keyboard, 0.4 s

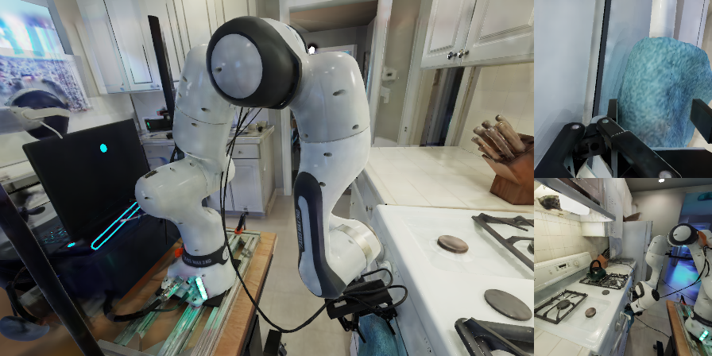R 239 594 347, 43 84 -33, -88 47 4, 69. Camera 431, -3 39 92, 100 7 0

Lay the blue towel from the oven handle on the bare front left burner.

-
